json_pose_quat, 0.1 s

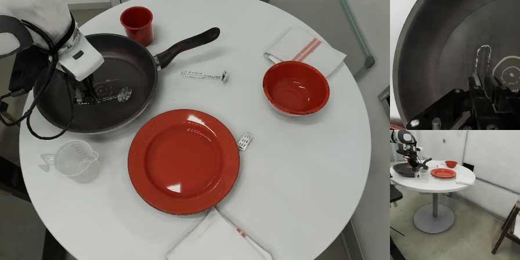R 470 64 47, 0 0 -100, -3 100 0, 12. Camera 694 -344 640, 4 45 -89, 100 -7 1
{"arm": {"position": [0.470, 0.064, 0.047], "rotation": [0.002, -0.017, 1.000, -0.002], "gripper": 0.012}}

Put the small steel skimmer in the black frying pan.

{"arm": {"position": [0.458, 0.065, 0.039], "rotation": [-0.001, -0.004, 1.000, -0.002], "gripper": 0.000}}
